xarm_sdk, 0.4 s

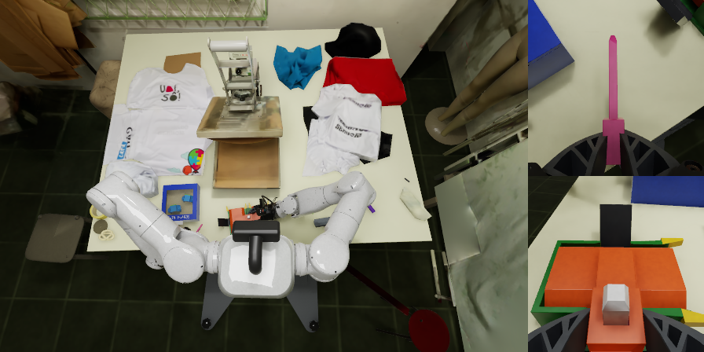R 198 56 50, -13 82 -56, 99 17 1, 32. L 88 323 94, 29 -18 -94, -48 -87 2, 14. Camera -15 -31 1343, 32 2 -95, 2 -100 -1
right.set_servo_cartesian([197.6, 56.0, 50.4, 178.6, -55.8, 100.7])
right.set_gripper_position(303)
left.set_servo_cartesian([87.7, 323.0, 93.7, 179.1, -19.5, -28.7])
left.set_gripper_position(128)

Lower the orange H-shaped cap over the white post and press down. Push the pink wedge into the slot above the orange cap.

right.set_servo_cartesian([198.1, 48.2, 38.0, 179.3, -54.5, 99.7])
right.set_gripper_position(0)
left.set_servo_cartesian([87.6, 322.8, 93.7, 179.1, -19.5, -28.7])
left.set_gripper_position(0)
